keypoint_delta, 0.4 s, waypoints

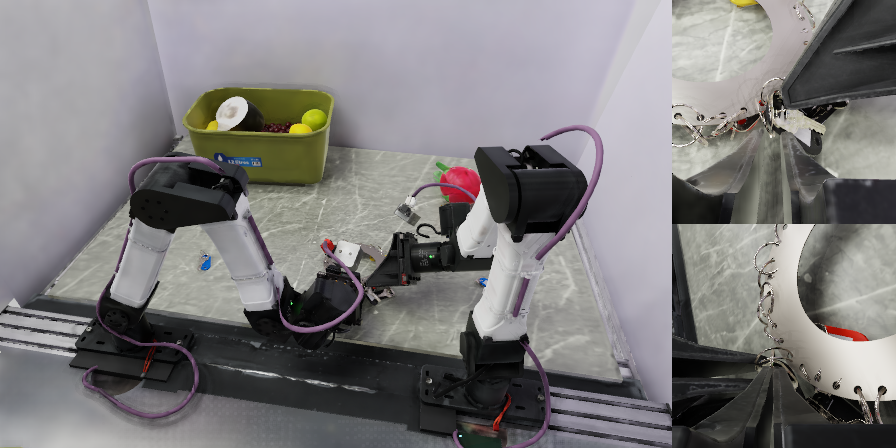R 72 659 649, -91 32 26, 41 67 62, 1. L 44 671 622, 47 20 86, 88 -13 -45, 11. Camera 705, 0 62 78, 100 0 0

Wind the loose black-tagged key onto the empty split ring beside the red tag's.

R501500499502502505498496499 L500501502494499504501497500
